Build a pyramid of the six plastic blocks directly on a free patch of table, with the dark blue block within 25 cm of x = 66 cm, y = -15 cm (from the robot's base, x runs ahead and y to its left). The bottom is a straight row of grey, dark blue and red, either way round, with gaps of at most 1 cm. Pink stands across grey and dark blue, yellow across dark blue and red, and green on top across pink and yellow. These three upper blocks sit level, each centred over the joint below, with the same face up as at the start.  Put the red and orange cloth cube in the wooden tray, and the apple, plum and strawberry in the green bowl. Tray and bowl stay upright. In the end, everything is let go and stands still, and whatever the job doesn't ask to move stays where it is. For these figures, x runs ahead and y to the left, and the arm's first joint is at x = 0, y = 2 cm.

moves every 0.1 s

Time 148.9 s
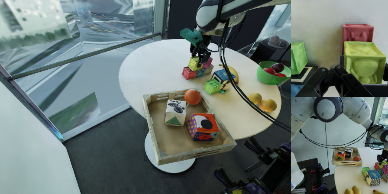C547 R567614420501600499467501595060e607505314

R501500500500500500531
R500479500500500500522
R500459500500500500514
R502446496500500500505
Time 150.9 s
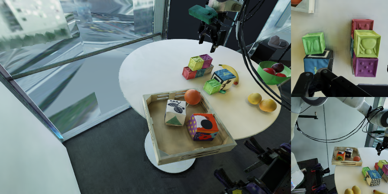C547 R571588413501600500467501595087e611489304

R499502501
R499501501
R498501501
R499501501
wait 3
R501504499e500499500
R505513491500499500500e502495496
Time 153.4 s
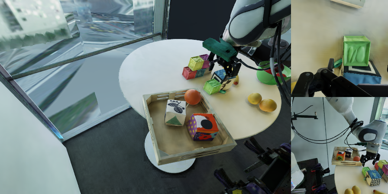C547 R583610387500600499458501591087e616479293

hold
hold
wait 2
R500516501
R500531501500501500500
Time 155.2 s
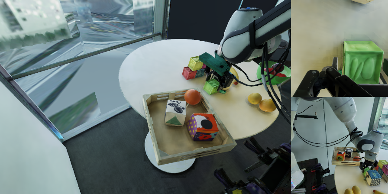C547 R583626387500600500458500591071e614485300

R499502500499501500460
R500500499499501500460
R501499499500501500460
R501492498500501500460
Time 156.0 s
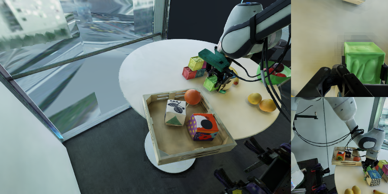C547 R583620389501600500459500591050e614484298

R501424494
R500431498500502501490
R499442501
R496447511499503501490
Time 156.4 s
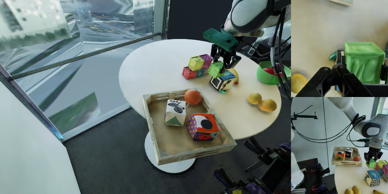C547 R582600391502600501460500592050e617477291

R493449521499503501490
R491448530499503501490
R489446535
R491463526
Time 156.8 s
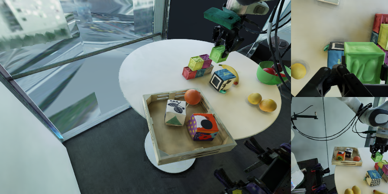C547 R581584399502600501462500593050e617477290

R493481516
R495497507
R497504502
R497504500
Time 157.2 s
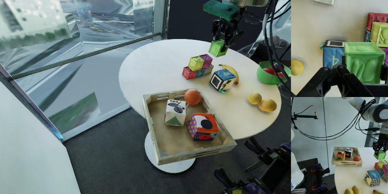C547 R580581402502600501463500593050e616478292

R497502500
R498499500
R498498499
R498498499
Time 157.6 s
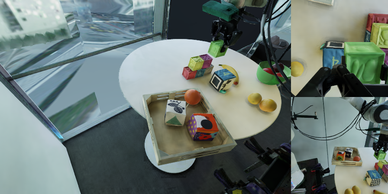C547 R579581402501600500463501593050e616478292

hold
hold
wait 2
R499501505e500503505
R496506519500500501490e496513516
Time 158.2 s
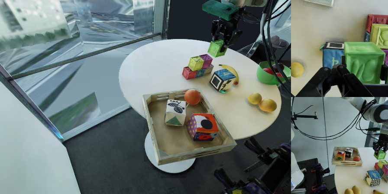C547 R579581402501600500463500593050e616479293

R491512537500502501490e491528532
R487521552499503501490e487543546
R486529560499503500490e484555553
R487533559500504499490e484559552
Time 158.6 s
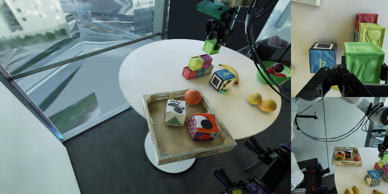C547 R576585413500600499465501594050e614487302

R489528548500503499490e487551541
R493519532500503499490e491536527
R496508519
R498500511
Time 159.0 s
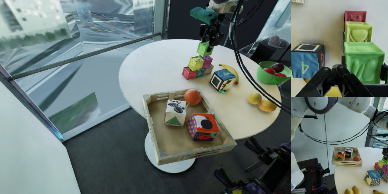C547 R574592422500600499465501594050e611497310

R499496506
R500497504
R500499503
R500501502
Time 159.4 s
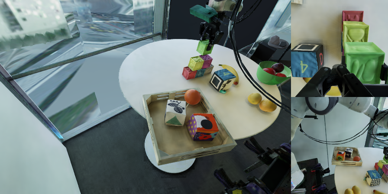C547 R574591423500600499467501594050e611498311

R500502502
R500502501
hold
hold
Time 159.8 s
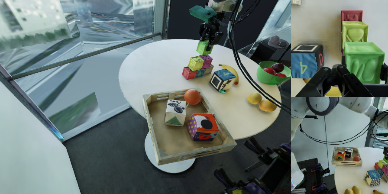C547 R574591423500600499468501595050e611499311

hold
hold
hold
hold
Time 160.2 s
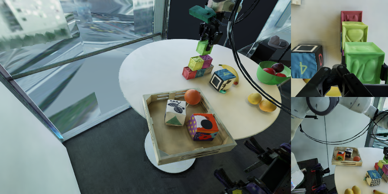C547 R574591423500600499468501595050e610499311

hold
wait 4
R500510499
R500520499
R500524499
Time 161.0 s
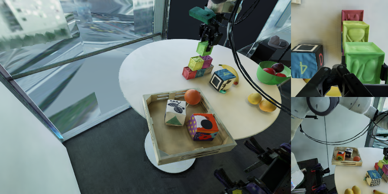C547 R574593423501600498468502595050e610499311

R500525500
R499518502
R499510502
R499504502
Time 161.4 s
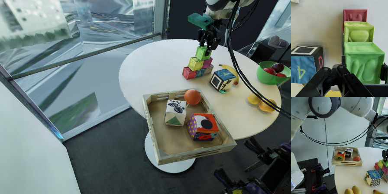C547 R574598423501600498468503595050e610501313

R499501502
R499501502
R499501502
R499502501502500501537
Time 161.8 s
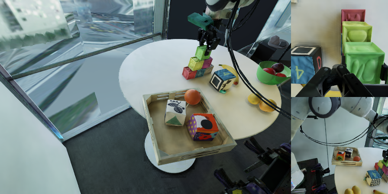C547 R574598423501600499467501595050e610501313

R500502499501500501537
R500501498500500500537
R500499497500500500531
R500477498500500500523
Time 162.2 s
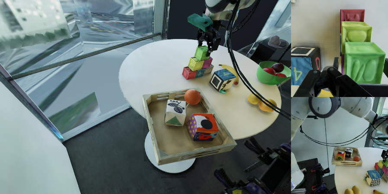C547 R574599424501600500467501595077e610500312

R500457498500500500514
R500440497500500500505
R501430496
R501428496
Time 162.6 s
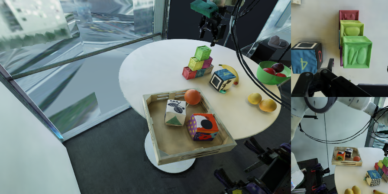C547 R574583424500600502468499595087e611496309

R501431497
R500454498
R500477500
R499495500
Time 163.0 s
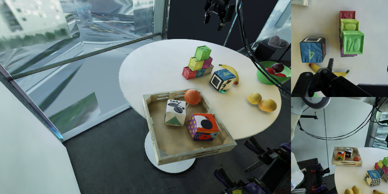C547 R574567423500600502468498595087e612492307

R499504501497500500500
R499504501
R499504502
R499502503
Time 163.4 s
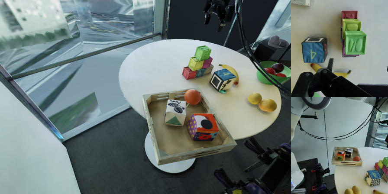C547 R574568422501600500468500595087e612493307

R498501503
R498500503
R499499502
hold
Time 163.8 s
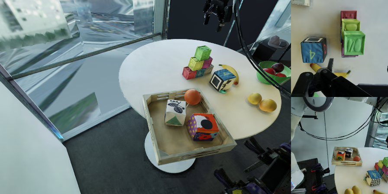C547 R574569423501600500468501595087e611495309

hold
hold
hold
hold
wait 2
